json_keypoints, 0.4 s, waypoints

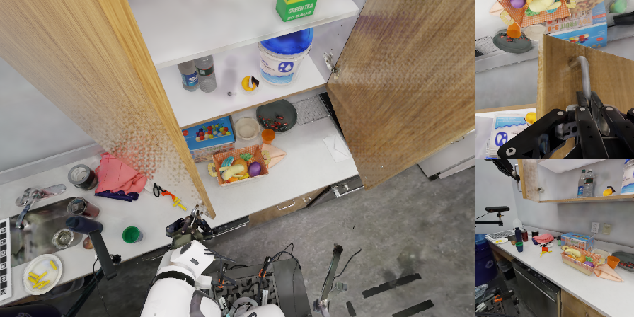R 365 105 592, 75 -19 -63, 24 97 0, 10. Camera 202 4 1356, 39 -7 -92, -17 -99 0
{"arm": {"points": [274.6, 127.7, 667.4, 361.3, 91.0, 591.6, 368.5, 119.7, 591.7]}}

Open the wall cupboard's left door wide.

{"arm": {"points": [235.6, 181.8, 664.0, 322.0, 141.7, 590.4, 328.6, 160.6, 590.5]}}
